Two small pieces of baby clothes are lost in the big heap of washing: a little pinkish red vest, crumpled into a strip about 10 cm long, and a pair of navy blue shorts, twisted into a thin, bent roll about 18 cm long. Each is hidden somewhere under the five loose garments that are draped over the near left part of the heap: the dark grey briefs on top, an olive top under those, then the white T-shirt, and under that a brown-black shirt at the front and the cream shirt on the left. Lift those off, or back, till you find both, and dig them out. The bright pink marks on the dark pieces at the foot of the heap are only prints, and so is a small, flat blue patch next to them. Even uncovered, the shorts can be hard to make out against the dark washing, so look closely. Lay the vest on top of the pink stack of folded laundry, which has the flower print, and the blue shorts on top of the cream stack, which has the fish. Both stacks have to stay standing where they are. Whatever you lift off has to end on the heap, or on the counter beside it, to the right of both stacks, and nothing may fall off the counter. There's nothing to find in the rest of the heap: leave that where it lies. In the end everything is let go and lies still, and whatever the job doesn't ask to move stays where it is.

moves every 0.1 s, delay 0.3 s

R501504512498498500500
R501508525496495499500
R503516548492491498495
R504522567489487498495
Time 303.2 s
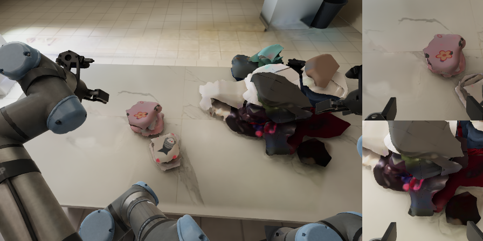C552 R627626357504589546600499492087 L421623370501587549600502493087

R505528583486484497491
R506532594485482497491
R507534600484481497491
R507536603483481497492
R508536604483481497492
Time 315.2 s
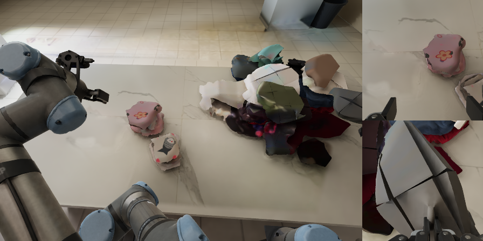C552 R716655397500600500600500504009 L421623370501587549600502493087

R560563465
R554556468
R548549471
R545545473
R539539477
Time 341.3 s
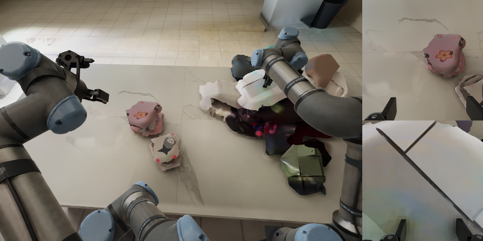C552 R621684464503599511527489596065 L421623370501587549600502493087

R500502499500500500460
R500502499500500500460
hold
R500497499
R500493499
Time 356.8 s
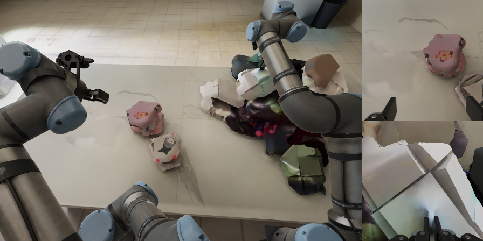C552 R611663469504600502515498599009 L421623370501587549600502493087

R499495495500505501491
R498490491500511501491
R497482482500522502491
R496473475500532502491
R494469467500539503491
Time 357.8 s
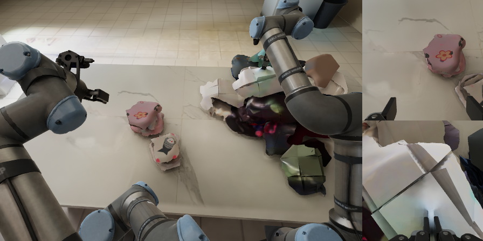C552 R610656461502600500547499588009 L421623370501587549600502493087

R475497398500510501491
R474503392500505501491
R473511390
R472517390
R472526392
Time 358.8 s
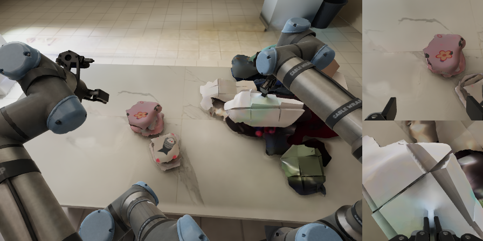C552 R594655405500600500572500570009 L421623370501587549600502493087

R473570420
R474569425
R477562434
R480555442
R482548448
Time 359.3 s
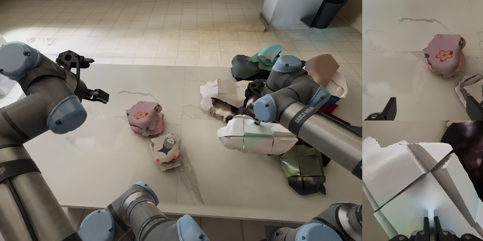C552 R585674378500600500572500570009 L421623370501587549600502493087

R483544452
R485538458
R487533463
R491522474500500500540
R494514483500500500540
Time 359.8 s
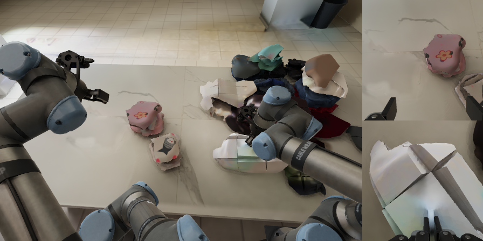C552 R578690361500600500572500570009 L421623370501587549600502493087

R497507490500500500540
R499503495500500500540
R499502497500500500540
R500501499500500500531
R500500500500500500517
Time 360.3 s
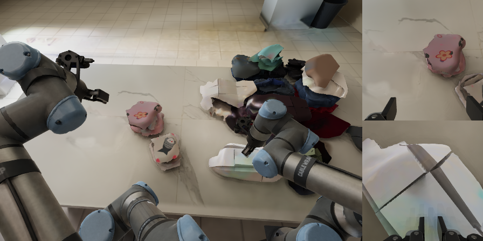C552 R575697354500600500572500570027 L421623370501587549600502493087

R500500501500500500516
R500499501500500500507
hold
hold
hold
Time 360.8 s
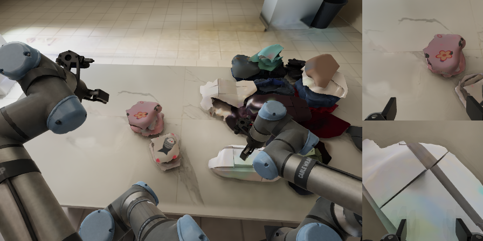C552 R575697353500600500572500570065 L421623370501587549600502493087

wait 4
R500488500
R500475500
R507455508
R514439517
R530446537
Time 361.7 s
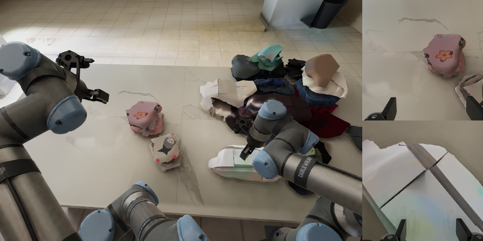C552 R575696353500600500572500570065 L421623370501587549600502493087

R544458555500501500500
R556474569
R563486578500502500500
R567494583
R569497585
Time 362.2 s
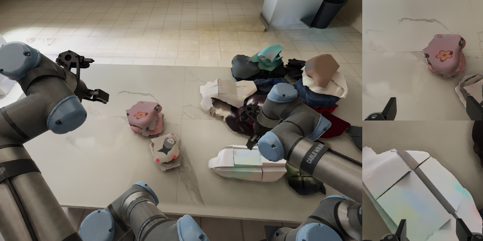C552 R581682361500600500572500569065 L421623370501587549600502493087

R570499586501502500500
R570500586
R570501587500502500500
R570501587500502500500
R570501587
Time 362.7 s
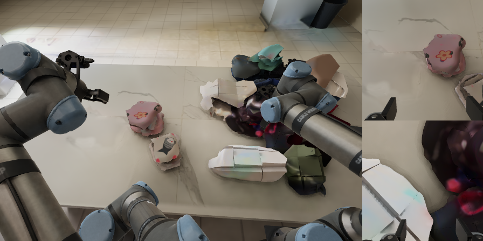C552 R601679385500600500573500568065 L421623370501587549600502493087

R570502586500502500500
R570502586
R570502586500503500500
R568505583
R566508581
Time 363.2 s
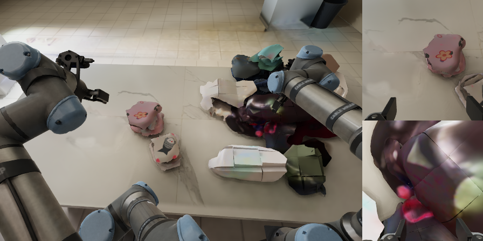C552 R622679411500600500574500567065 L421623370501587549600502493087

R553524565
R541538549
R526544531
R515544518
R507532509
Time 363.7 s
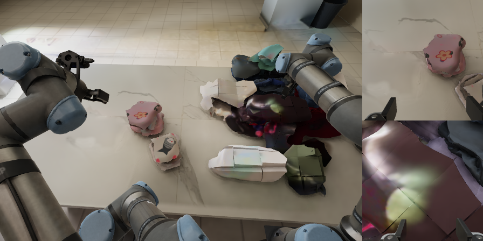C552 R642682435500600500576500565065 L421623370501587549600502493087

R503521505
R501513501
R500507500
R500504500
R500503500
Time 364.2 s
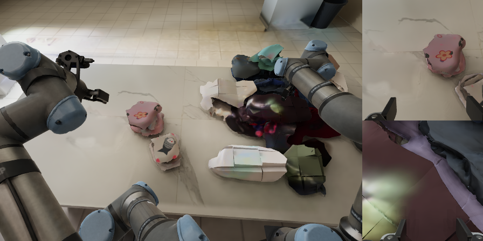C552 R647692441500600500576500565065 L421623370501587549600502493087

hold
hold
hold
hold
hold
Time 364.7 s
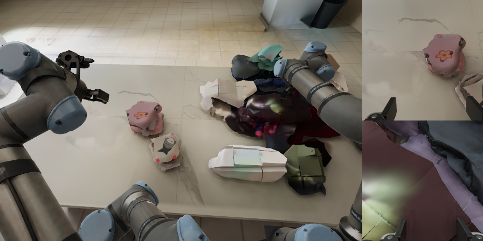C552 R648694441500600500576500565065 L421623370501587549600502493087

hold
R499500500
R499500500
R498501499
R497502499
R496502499
R496502499
R496501500
R497501500
R498501500
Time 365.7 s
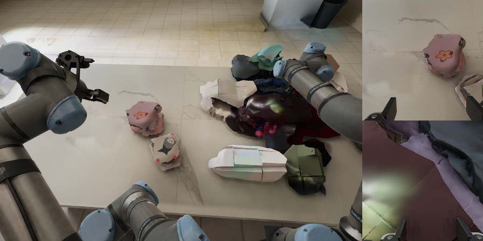C552 R647695440500600500576500565065 L421623370501587549600502493087

R498501500
R499502500
R499502500
R499502501
R499503501
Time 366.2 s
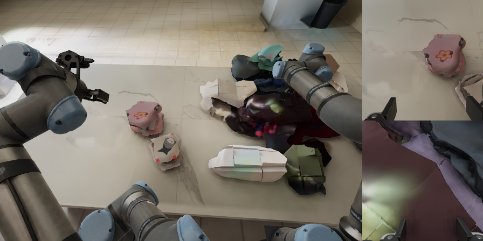C552 R647695440500600500576500565065 L421623370501587549600502493087

R499503501
R499504500
R499505500
R499505500
R499505500
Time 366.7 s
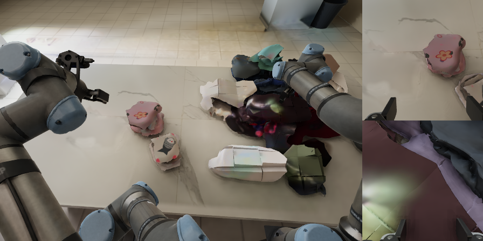C552 R647696440500600500576500565065 L421623370501587549600502493087

R499505500
R499504500
R499505500
R499505500
R499505500
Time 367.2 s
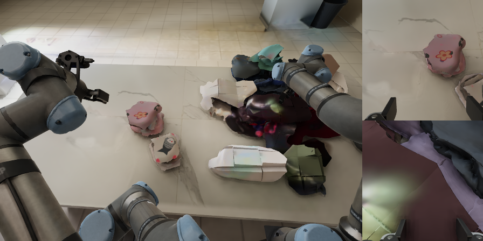C552 R647697440500600500576500565065 L421623370501587549600502493087

R499505500
R499505500
R499506500
R500500500
R500500500
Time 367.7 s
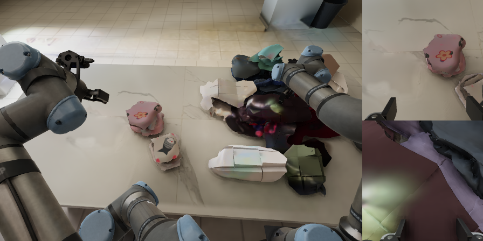C552 R647698440500600500576500565065 L421623370501587549600502493087

R500498500
R501498499
R501498499
R501499499500500500460
R500499499500500500460
R500499500500500500460
hold
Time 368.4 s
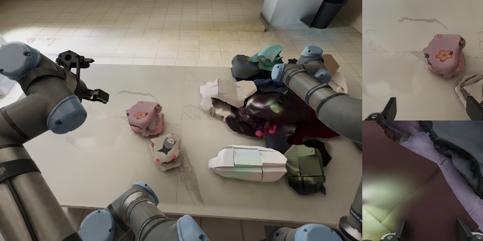C552 R647699440500600500576500565065 L421623370501587549600502493087

R499499499500500500460
R499500499500500500463
R499500499500500500475
R499500499500500500475
R498496499500500500486
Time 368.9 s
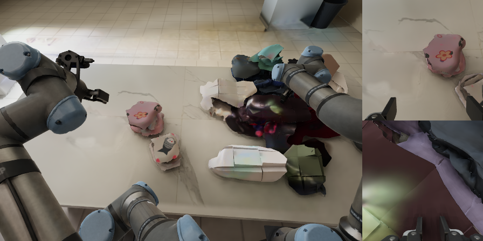C552 R647698440500600500576500565025 L421623370501587549600502493087

R499491500500500500490
R499474500500500500490
R499457500500500500490
R500435501
R500418501
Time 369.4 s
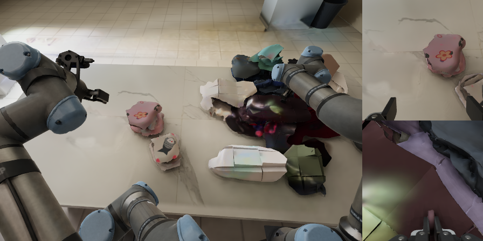C552 R647698440501600500576500565009 L421623370501587549600502493087

R500432501
R500449501
R500469500
R500483500
R500490501
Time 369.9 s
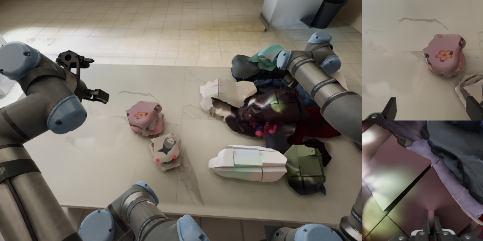C552 R647681440501600499576500565009 L421623370501587549600502493087

R500494501
R500496501
R500498501
hold
hold
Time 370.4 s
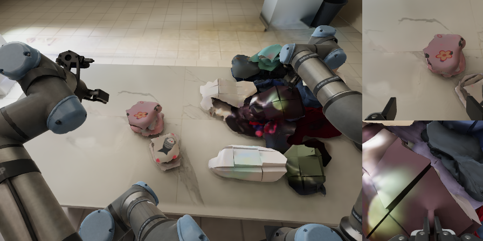C552 R647676440501600500576500565009 L421623370501587549600502493087

R502489499
R504477497
R509454494
R514434492
R525421486
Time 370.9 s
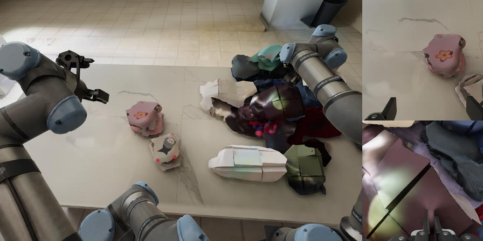C552 R647675440501600500576500565009 L421623370501587549600502493087

R534415480500501501491
R552430470
R566447462
R578478458
R584503458
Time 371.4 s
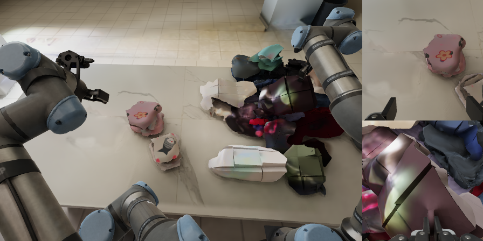C552 R652655437500600500576500565009 L421623370501587549600502493087

R583530463
R581551470
R574566477
R569576483
R562576487
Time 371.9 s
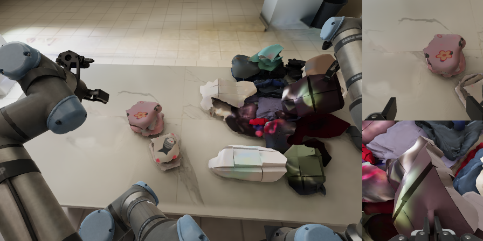C552 R674649426500600500577500564009 L421623370501587549600502493087

R556573490
R551565491
R547557492
R545552492
R543550491
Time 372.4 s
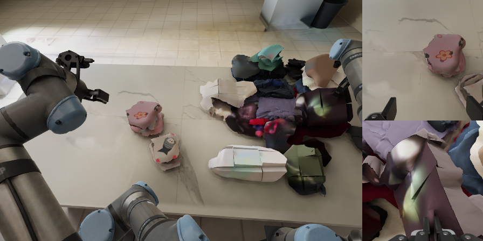C552 R694668421500600501577499564009 L421623370501587549600502493087

R538545492
R534539493
R525528495498500501540
R516519496499500500540
R510513497499500500540
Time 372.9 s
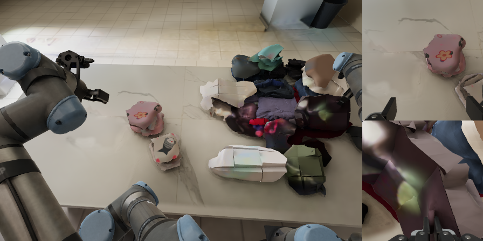C552 R707682419500600501577499564009 L421623370501587549600502493087

R505509497499500500540
R503507498499500500540
R502506498499500500530
R501505498499500500517
R501504499499500500516
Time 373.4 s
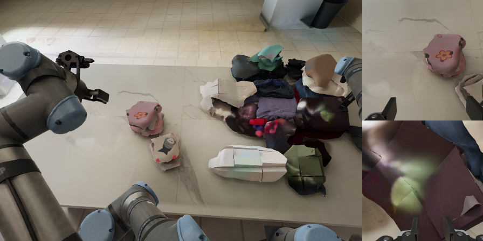C552 R712686418500600501577500564042 L421623370501587549600502493087

R500502499499500500507
hold
hold
hold
R500498501
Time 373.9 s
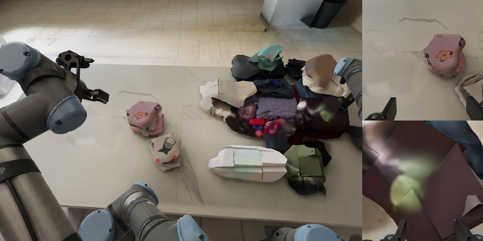C552 R713688417500600500577500564065 L421623370501587549600502493087

R500498501
hold
hold
hold
hold
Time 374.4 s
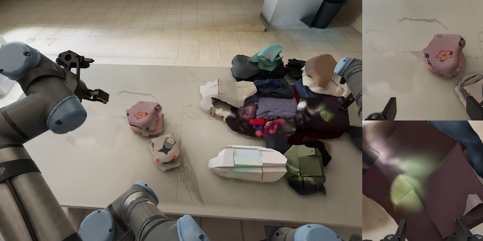C552 R713688417500600499577501564065 L421623370501587549600502493087

hold
R499487500
R499473500
R491454507501497500500
R482438513501494500500
R461444528502483499500
R442456540503473499500
R426471551503465498500
R416483558503460497500
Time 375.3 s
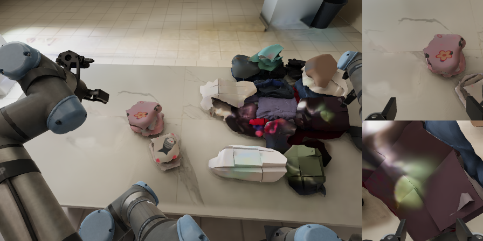C552 R711679419500600499575500566065 L421623370501587549600502493087

R411489562503458497500
R409494564503457497500
R407498565503457497500
R407499565503457497500
R406499566504457497500
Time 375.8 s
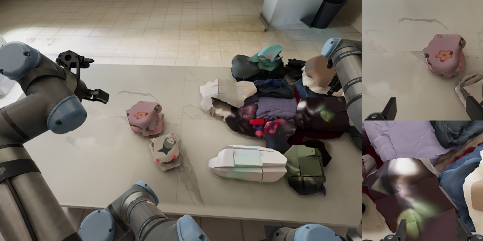C552 R690670434502600503548497588065 L421623370501587549600502493087

R406500566504457497500
R406500566504457497500
R406500566503457497500
R410503562503457497500
R414506559503456497500
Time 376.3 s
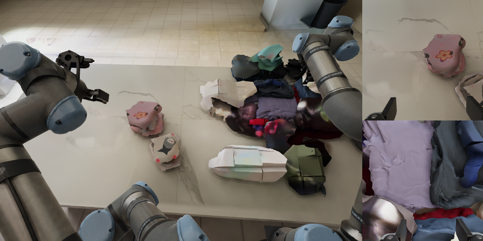C552 R663670455502600507505493600065 L421623370501587549600502493087

R431522546500466498500
R447537535497476499500
R465543522496486500500
R479544513495493500500
R489533506496497501500
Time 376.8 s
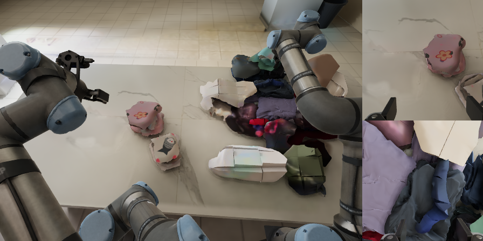C552 R637671474501599511463491592065 L421623370501587549600502493087

R494522503
R497513501
R498507500
R499504500
R499502500
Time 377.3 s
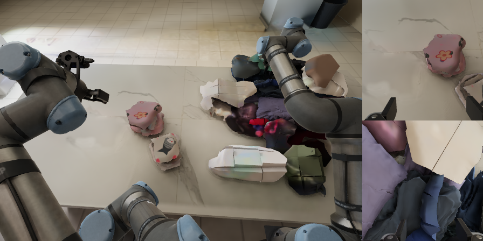C552 R631682478500600507455494589065 L421623370501587549600502493087

hold
hold
hold
hold
hold
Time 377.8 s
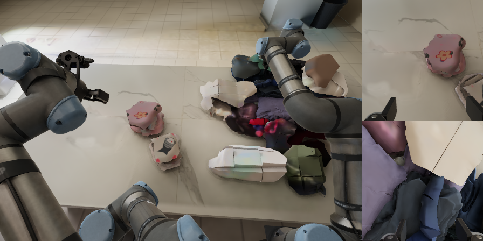C552 R631684478500600506455494589065 L421623370501587549600502493087

R501505501500507500500
R502510502499515500500
R502515502498523500500
R502519503497528500500
R502520503497531500500
R502521503496532500500
R502522503497525500500
R502523502498517500500
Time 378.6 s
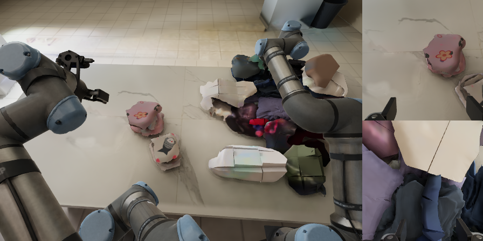C552 R631687479500600505470496595065 L421623370501587549600502493087

R502522501499510500500
R502521501500505500500
R502520500
R502515500500501500460
R502509500500501500460
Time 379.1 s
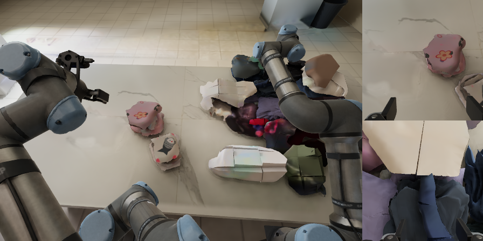C552 R631693479501600502492498600065 L421623370501587549600502493087

R502504500500501500460
R502502500
R502501500500501500460
R502501500500500500463
R502501500500500500474
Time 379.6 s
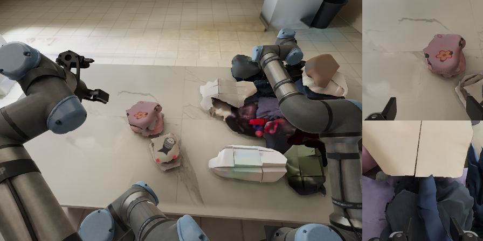C552 R631697479501600502494498600044 L421623370501587549600502493087

R501500500500500500474
R501486500502500500486
R500471500504500500487
R500451500507500499487
R500431501509500499488
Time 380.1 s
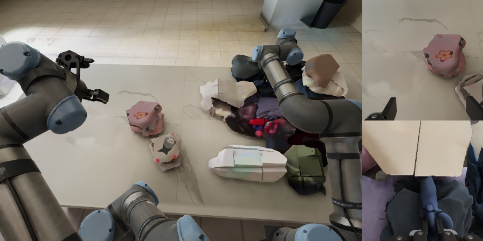C552 R631697480501600502494498600013 L421623370501587549600502493087

R500420501511500499489
R499415501512500499489
R498423500510500499489
R498432500509500499490
R498451500507500499490
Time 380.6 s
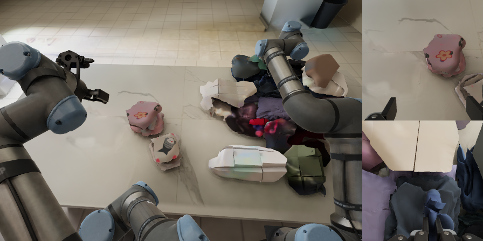C552 R632684480502600508494492600011 L421623370501587549600502493087

R499467500504500499490
R499479500
R499487500
R498491500
R498493500
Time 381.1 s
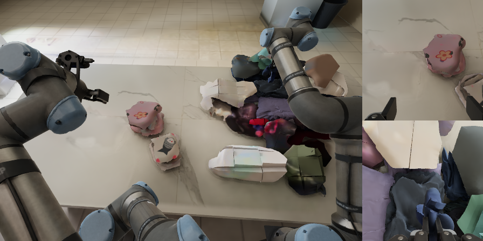C552 R632668480503599516494484599011 L421623370501587549600502493087

R498494500
R499495500
R499497500
hold
hold
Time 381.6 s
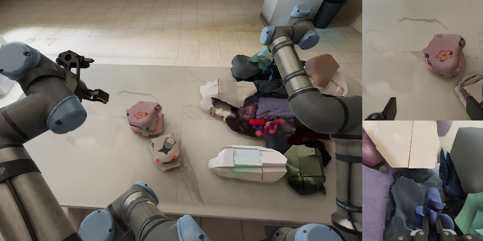C552 R632665480503599517494484598011 L421623370501587549600502493087

hold
hold
hold
hold
hold
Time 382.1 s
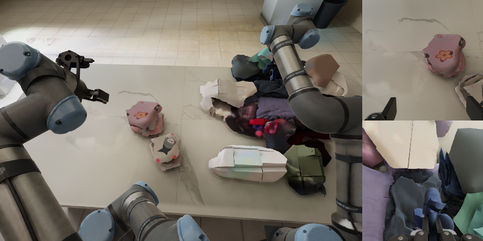C552 R631664480503599517494483598011 L421623370501587549600502493087

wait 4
R490500492499501501490
R480498483498503501490
R461494467495506502490
R444489454493508502490
R431488443491511503490
R422487435489512503490
R417488430489513503490
R415490428489514503490
